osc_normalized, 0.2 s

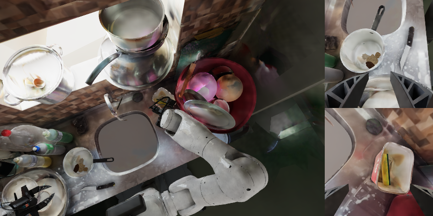R 388 -277 208, 46 -1 -89, 61 -73 32, 90. L 235 374 221, 18 -50 -85, -98 -8 -16, 42. Camera 170 -169 1159, 24 -11 -96, -39 -92 0

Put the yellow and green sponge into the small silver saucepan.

[0.002, 0.009, -0.019, 0.006, 0.008, 0.006, -0.99, 0.000, 0.000, 0.000, 0.000, 0.000, 0.000, 0.03]
